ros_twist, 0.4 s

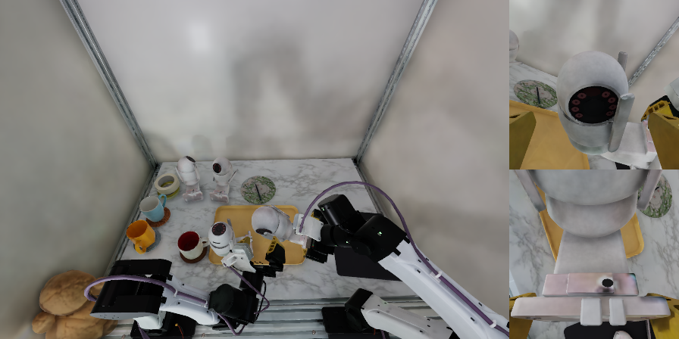R 188 -162 222, 42 35 -84, 90 -31 32, 88. L 160 -10 259, 96 -25 10, -26 -81 52, 92. Camera -116 -2 841, 69 1 -72, -1 -100 -2

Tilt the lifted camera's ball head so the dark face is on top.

right_twist: {linear: {x: -0.001, y: 0.000, z: 0.000}, angular: {x: 0.00, y: 0.00, z: 0.00}}
right_gripper: {position: 0.046}
left_twist: {linear: {x: -0.001, y: -0.001, z: -0.004}, angular: {x: 0.02, y: -0.01, z: -0.02}}
left_gripper: {position: 0.093}
